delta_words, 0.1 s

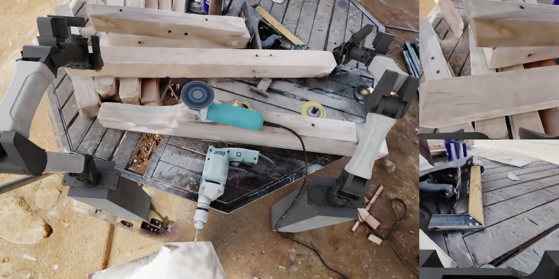R 552 864 803, -60 34 72, 76 -5 65, 46. L -394 687 584, 4 67 74, 100 1 -6, 74. Camera 901, 1 91 41, 100 -1 0

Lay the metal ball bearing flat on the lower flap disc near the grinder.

R left 4 down 27 tipnear 2 ccw 1 close 1 L right 0
